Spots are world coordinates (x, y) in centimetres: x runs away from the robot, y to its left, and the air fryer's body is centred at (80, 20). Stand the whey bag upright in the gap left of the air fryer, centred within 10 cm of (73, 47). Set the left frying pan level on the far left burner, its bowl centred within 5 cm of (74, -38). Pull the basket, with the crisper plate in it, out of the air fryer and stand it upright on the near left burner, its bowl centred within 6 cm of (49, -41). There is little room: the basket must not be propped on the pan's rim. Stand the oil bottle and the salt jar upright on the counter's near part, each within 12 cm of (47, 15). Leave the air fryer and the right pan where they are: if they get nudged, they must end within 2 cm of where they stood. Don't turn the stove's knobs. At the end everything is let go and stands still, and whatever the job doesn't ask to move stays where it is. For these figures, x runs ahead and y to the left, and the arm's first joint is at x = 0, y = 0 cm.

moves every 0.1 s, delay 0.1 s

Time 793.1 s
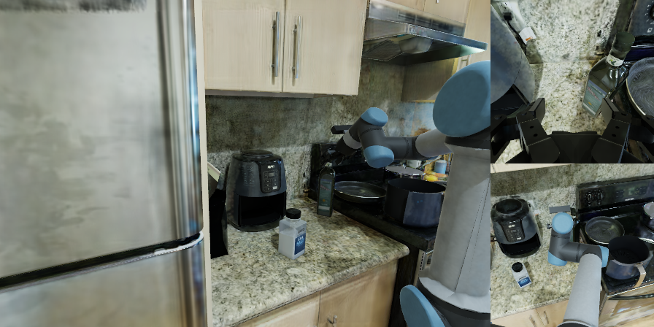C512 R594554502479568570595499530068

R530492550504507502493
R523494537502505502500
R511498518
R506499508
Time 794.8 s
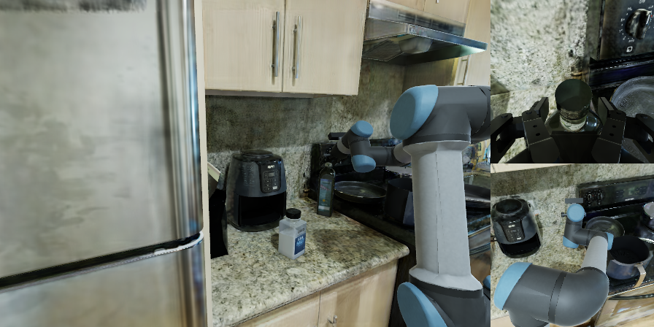C512 R603564535484564575598500521044

R500501501500500500460
R500501501500500500471
R500501501500500500472
R500501501500500499472
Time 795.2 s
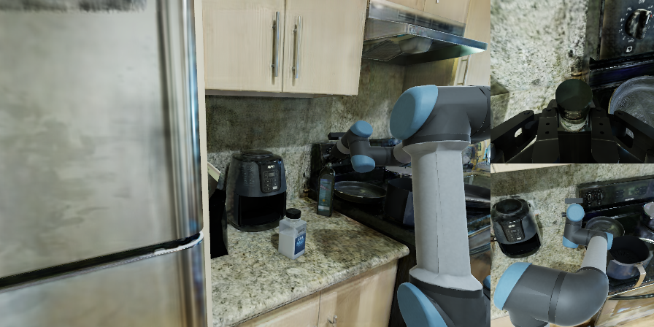C512 R603564535484564575598500521027

R500501500500500500472
hold
hold
hold
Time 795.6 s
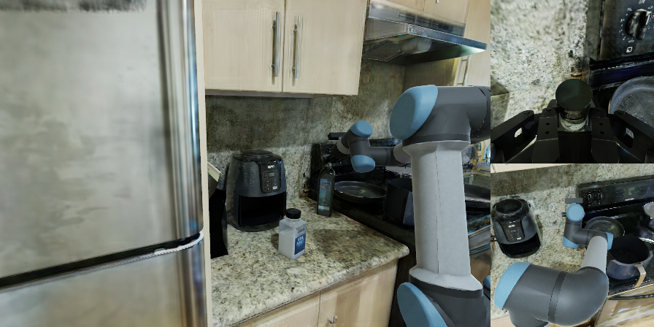C512 R603564536484564575598500521027

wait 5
R499492497
R498483493
R494480483500499500490
R491480475501498500490
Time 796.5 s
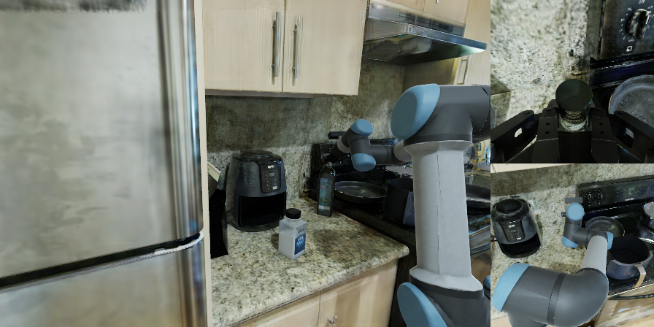C512 R603562533484565574598501521028

R485485459502496500490
R481487449502494500490
R477488439502493500490
R476487438502493500490
